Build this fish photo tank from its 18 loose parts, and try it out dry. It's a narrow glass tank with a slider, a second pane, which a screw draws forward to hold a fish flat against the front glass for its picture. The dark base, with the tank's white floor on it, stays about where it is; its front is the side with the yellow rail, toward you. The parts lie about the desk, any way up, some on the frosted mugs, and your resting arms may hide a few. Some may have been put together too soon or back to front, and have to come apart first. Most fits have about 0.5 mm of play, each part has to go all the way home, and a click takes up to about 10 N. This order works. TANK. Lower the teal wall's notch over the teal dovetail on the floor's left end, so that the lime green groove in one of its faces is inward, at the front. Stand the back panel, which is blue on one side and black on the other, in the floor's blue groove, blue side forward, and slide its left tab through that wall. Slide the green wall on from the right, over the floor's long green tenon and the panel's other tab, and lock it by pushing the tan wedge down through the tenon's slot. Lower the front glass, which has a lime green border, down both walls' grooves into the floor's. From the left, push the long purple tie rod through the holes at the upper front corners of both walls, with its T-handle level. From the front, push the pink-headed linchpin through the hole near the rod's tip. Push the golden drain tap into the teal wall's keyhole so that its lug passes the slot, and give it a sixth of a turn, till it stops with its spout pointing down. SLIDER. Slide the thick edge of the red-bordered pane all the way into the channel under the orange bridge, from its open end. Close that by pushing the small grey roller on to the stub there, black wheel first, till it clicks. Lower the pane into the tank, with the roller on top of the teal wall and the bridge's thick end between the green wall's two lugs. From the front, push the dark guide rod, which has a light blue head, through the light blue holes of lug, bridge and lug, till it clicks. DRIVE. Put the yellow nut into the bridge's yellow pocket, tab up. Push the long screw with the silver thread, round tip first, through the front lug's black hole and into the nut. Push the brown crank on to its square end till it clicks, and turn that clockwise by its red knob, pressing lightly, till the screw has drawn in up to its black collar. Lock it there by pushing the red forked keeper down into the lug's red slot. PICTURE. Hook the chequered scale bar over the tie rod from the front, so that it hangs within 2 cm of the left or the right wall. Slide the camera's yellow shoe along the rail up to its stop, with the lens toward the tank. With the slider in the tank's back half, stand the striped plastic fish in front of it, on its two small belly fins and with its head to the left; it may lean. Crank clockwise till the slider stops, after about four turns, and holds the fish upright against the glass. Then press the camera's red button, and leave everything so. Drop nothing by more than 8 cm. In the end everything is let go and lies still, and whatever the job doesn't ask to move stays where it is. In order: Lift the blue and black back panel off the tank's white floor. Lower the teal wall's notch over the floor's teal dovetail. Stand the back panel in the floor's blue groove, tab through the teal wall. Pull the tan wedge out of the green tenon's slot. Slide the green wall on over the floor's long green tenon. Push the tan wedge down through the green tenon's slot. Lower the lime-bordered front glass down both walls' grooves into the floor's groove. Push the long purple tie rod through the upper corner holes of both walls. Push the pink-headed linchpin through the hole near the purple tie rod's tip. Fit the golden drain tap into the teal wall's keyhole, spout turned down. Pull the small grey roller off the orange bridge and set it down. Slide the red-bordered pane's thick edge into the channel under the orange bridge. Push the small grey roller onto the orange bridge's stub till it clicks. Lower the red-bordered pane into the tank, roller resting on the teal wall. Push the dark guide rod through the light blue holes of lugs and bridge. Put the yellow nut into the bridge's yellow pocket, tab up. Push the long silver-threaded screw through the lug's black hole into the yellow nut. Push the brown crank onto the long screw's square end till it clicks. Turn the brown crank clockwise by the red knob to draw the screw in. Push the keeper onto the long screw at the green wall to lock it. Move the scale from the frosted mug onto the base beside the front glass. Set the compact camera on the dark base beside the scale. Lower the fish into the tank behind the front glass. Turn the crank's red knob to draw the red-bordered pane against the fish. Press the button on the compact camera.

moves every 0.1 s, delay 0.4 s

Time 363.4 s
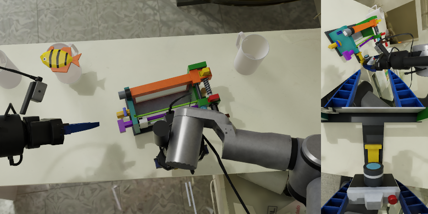C574 R511769288500600499596500527078e572685272 L460720301587544523549415480056e388684222

R499500504
R499500502
hold
hold
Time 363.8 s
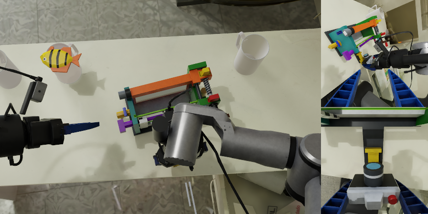C574 R511769289500600499596500527078e571685272 L460720301587544523549415480056e388684222

hold
R499500504
R498500507
R498500508
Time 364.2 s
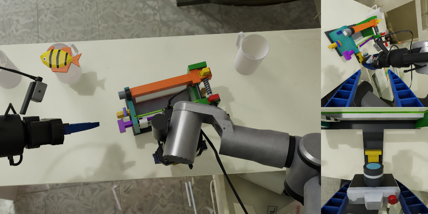C574 R511769290500600499596500527078e570685273 L460720301587544523549415480056e388684222

R498500506
R499500505
R499500504
R499500504
R499500505
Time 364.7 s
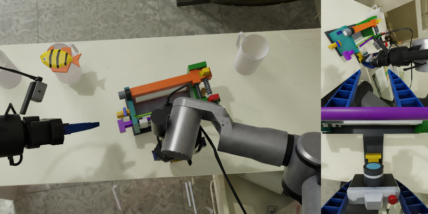C574 R510769293500600499596500527078e569684273 L460720301587544523549415480056e388684222

R499500505
R499500503
hold
hold
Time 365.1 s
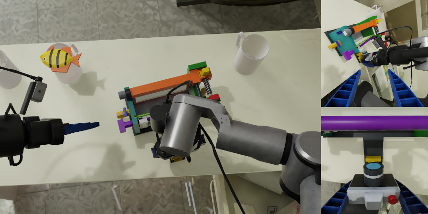C574 R509769294500600499596500527078e568684273 L460720301587544523549415480056e388684222

hold
R500500502
R499500504
R499500505
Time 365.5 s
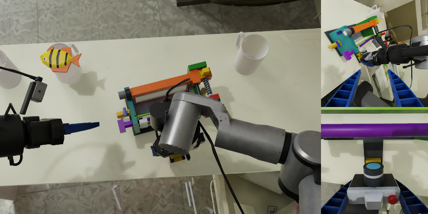C574 R509769295500600499596500527078e568684274 L460720301587544523549415480056e388684222

R499500505
R499500505
R499500505
R499500503
R499500502
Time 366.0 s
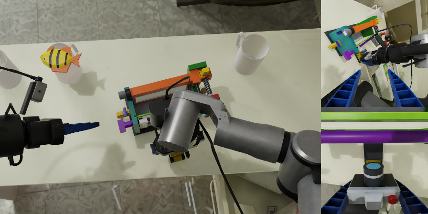C574 R509769297500600499596500527078e567684274 L460720301587544523549415480056e388684222

R499500502
R499500502
R499500502
R500500502
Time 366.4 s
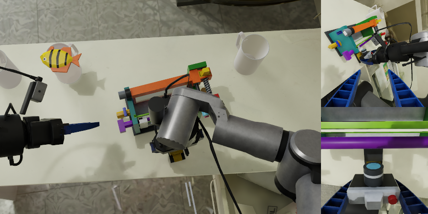C574 R509769297500600498596500527078e566683274 L460720301587544523549415480056e388684222

R500500502
R499500502
R499500502
R500500502
R500500502
R499500502
R499500502
R500500502501500500524
R499500502501500500524
R500500500500500499517
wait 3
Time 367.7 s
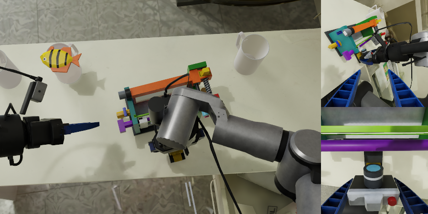C574 R508769298500600499596500527091e566683274 L460720301587544523549415480056e388684222

hold
R501490499 L496503505501496498460
R501480499 L491507510501492496460
R499475502 L485514517501487492474
R499475502 L480517522501482489493
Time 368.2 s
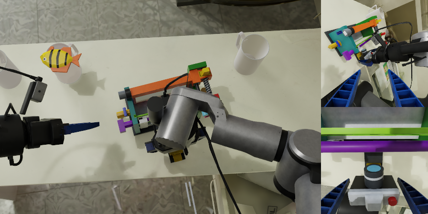C574 R508769298500600500596500527100e565683274 L460720301587544523549415480056e389685222

R499485501 L474522527502477486500
R500494502 L470525531503474484500
L468528532502472483500
L468527532502471483500
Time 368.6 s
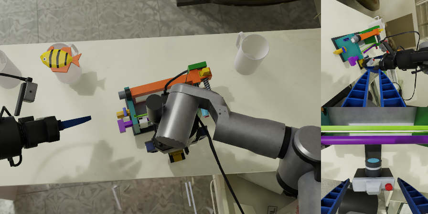C574 R509762297501600499596499527101e566680275 L455723307585537536545412485017e391689218

L471526530502473484500e544537498
L473524529502474485500e545533504
L476519527502477487500
L480517522501481489500
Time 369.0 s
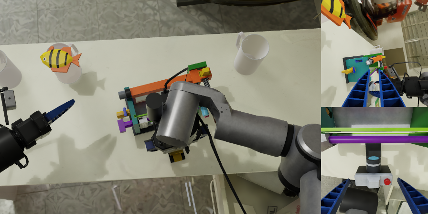C574 R509759298501600499596499527101e567679276 L442733321572518567528404496017e402703212

L484514518501484491500
L488511514501487493500
L492507510501491495500
L496505507501495496500
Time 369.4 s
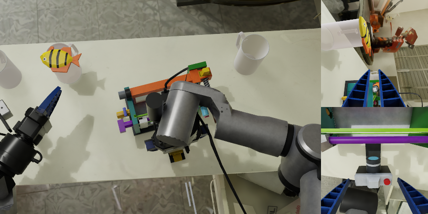C574 R509759298501600499596499527101e567679276 L431743333546505589510401501017e418715213

Re500495502 L499503503500497497500
Re500495502
L502500500
L503501500
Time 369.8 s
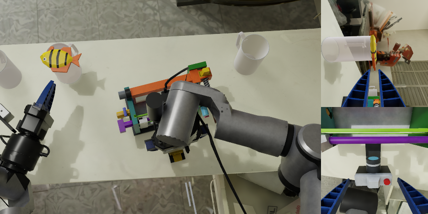C574 R509759298501600499596499527101e567679276 L426747338531501595502400501017e425718216

L503501500
hold
hold
hold
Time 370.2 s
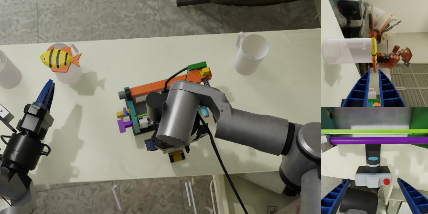C574 R509759298501600500596499527101e567678277 L425747338529501596501400501017e426719216

hold
L502500507
L504500514500501500500
L506500518
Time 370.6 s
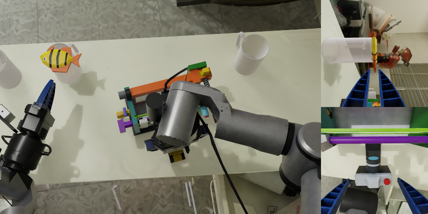C574 R509759298501600499596499527101e567678277 L426747338529501596500400501017e426719217

L505499519
L503499516
L502499511
L500500506
L500500504
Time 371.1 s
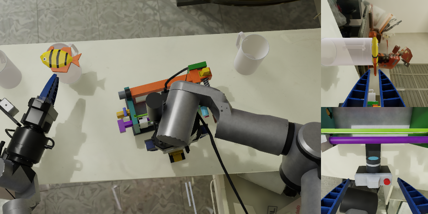C574 R509759298501600499596499527101e567678277 L428748344530501595499400501017e427719221

L499500502500500501483
L499500501500500501483
L499500500500500501495
L499500500500500501495
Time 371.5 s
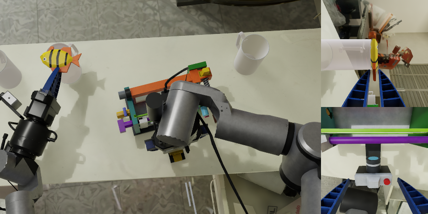C574 R509759298501600499596499527101e567678277 L429747347530501595499400501017e427718225

L499500500500500501495
L499493500
L499485500
L498480500
L498480500
L499489499
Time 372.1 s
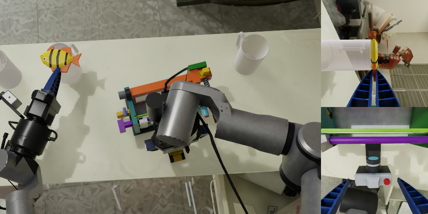C574 R509759298501600499596499527101e567678277 L429747348530501595500400501006e427718225

L499496499
hold
L498499500
L498498500
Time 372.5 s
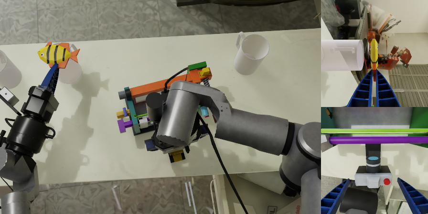C574 R509759298501600499596499527101e567678277 L430740348530501595500400501006e425718222

L498498500
hold
hold
hold
R501498500502501502500 L503499500498502500495
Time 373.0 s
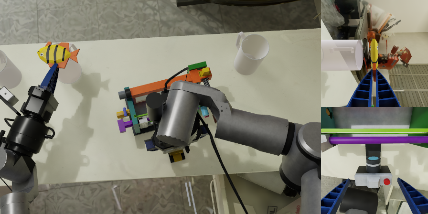C574 R509759298501600499596499527101e568678277 L429740348530501595500400501006e424718221

R502495500504502503500 L506499500495505500495
R506491500509503505500 L511498500491508499495
R508489501513504508500 L514498500489509499495
R515490499519506512460 L520496499486511499495
R520492498523509514460 L524495498483513497495
R523495492521507514460 L526491497482513498495
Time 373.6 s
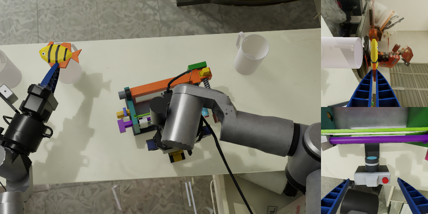C574 R509758298498600505597501524101e572678276 L431740348534506594499400507006e419715222

R522497492519506513467 L527492497481511498495
R522499492516506512480 L529491496481510498495e474458527
R520500491514505512493 L530490495480508499495e482460529
R521499493513505512500 L529488494481506500495
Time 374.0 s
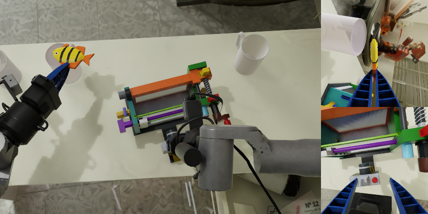C574 R515752301484591537598511514061e590679268 L439738347549525583497405530006e403703226

R522499493513505512500e531509450 L529488494482505501495
R523499494512505511500e528506450 L528490493482503501495
R524500494511505511500 L528488493484502502495
R524498497512504511500 L528488493485500503495
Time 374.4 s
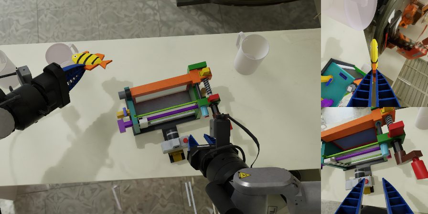C574 R523749301473573563596526511036e607684252 L450735344559546566498419558006e393686237

R525499497511503511500 L528488493485499504495
R525498498510503510500 L530487491485498504495
R525499499509502509500 L533486490485496504495
R520498501508501508500 L541487487484494506495
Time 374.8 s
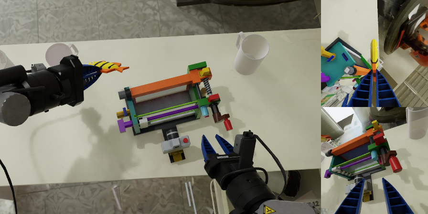C574 R531746300466552578591540513036e617685233 L462731340560563550501438578006e392672248

R518498502507501507500 L547487485484493507495
R514497503506501506500 L551488485485492508495e537499538
R512499503505500504500 L551492485485490508495e545501540
R508498503503500503500 L550501490488490508495
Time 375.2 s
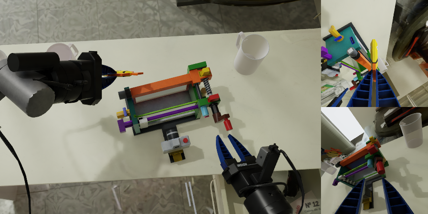C574 R539743300461532586583552519036e621684220 L472727335551578536497459591006e398665258

R506499502502501501500e499502494 L544511494490490509495
R503499501e499503494 L534518497492492507495
L525519501495495505495
L514517502497497504495
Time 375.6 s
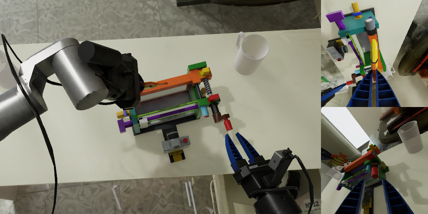C574 R543741301458521588578558523036e621683216 L490724329535591523485481597006e412663272

L512511501498499502495
L507505501
L505502499
L504501498
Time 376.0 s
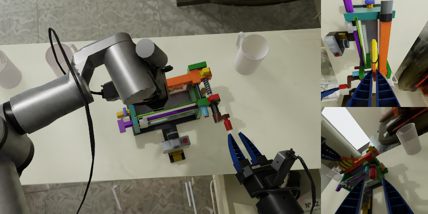C574 R545741301459519589578557524036e621684215 L501731328523596518475488596006e428664280

L504501498
L504500498
L504500498
L503500499
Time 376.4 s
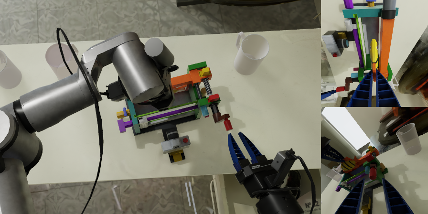C574 R545741301459519589578558524036e621684215 L502733328521596517474489596006e432665281

L502500499
hold
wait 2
L500512500
L500524500
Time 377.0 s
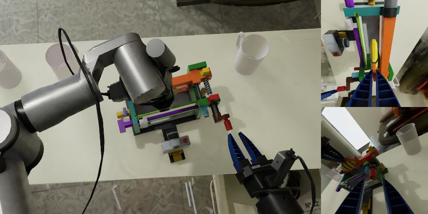C574 R545741301459519589578558524036e621684215 L503733328522596517474489596006e432665281

L499531499
L499529499
L499529499
L499530499
L499526499
L499521499
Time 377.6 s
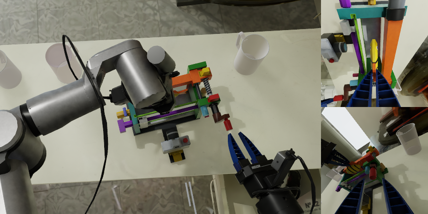C574 R545741301459519589578558524036e621684215 L503742328522596517475489596006e433670281

L500514500
L499510500e502510497
L500506500e502509497
L500505500
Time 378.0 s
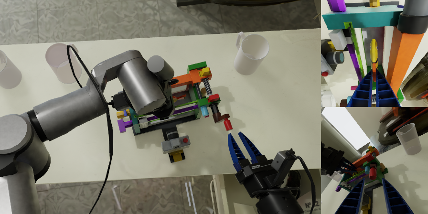C574 R545741301459519589578558524036e621684215 L503753328522596517475489596006e434675279

L500502501
hold
hold
hold
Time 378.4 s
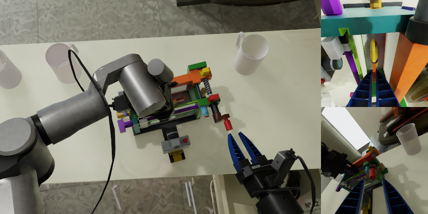C574 R545741301459519589578558524036e621684215 L503757328521596517475489596006e435678279

hold
hold
L500500500501500501514
L500500500501500501507
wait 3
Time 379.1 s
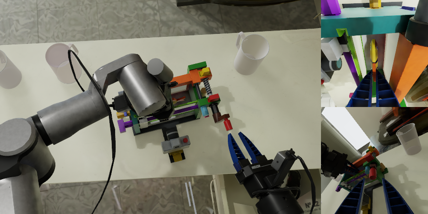C574 R545741301459519589578558524036e621684215 L503757328521596517474489596007e435678278

hold
hold
L498490498
L496481496
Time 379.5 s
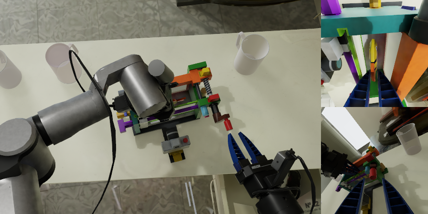C574 R545741301459519589578558524036e621684215 L503757328521596517475488596013e435678278

L492475498
L490475499
L491475499500499499500
L491475499
L488485502500500495500
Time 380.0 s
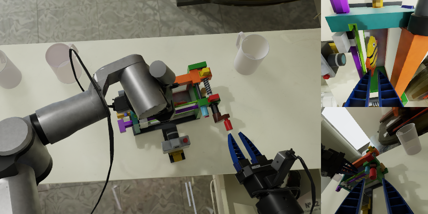C574 R545741301459519589578558524036e621684215 L503752326521596517475488596013e434676279

L487495505500501491500
L477501506499501485500
L474500507500502480500
L467503509501499478500e462523465
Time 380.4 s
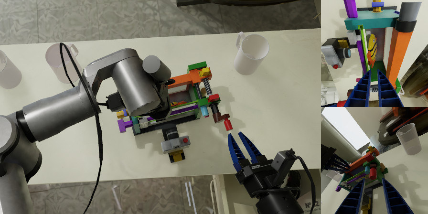C574 R545741301459519589578558524036e621684215 L501743325523596517476489596013e428673278

L468504507502499476500e470528464
L468505506502497477500
L469505506502496480500
L474504504503497483522
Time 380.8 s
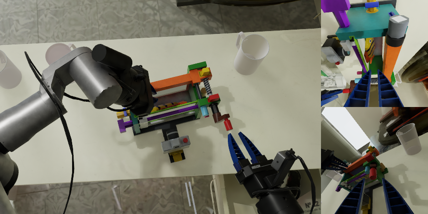C574 R545741301459519589578558524036e621684215 L495742327547587514479495598013e416676271

L478504502503497485522
L487503500502498487512
L488503500502497489500
L492501501502498492500
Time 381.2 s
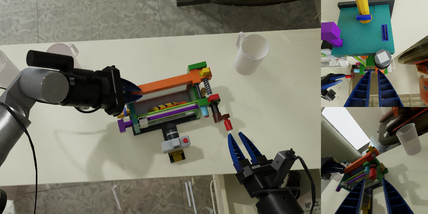C574 R545741301459519589578558524036e621684215 L484743330572567517478499598017e408686259

L494502500500499495500
hold
hold
hold
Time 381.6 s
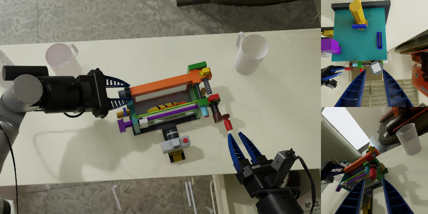C574 R545741301459519589578558524036e621684215 L478745330582553521475499597034e407692254

hold
R496500507501500497500 L506502502
R492501513502500494500 L512506505500499499500
R490500517502499497500 L516509506
